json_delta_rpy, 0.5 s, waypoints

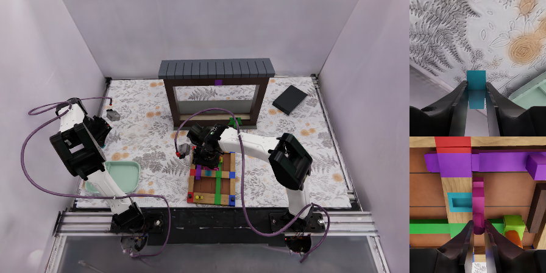R 217 20 57, 1 25 -97, 100 -8 -1, 12. L 329 496 64, 17 -19 -97, -70 -72 1, 20. Camera -179 23 949, 51 2 -86, 0 -100 -2

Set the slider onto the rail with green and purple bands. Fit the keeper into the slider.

{"right": {"position": {"x": -0.6, "y": 1.5, "z": 0.8}, "rotation": {"roll": 0.1, "pitch": 0.0, "yaw": 0.0}, "grip": 0.00}, "left": {"position": {"x": 0.1, "y": 0.0, "z": 0.2}, "grip": 0.00}}
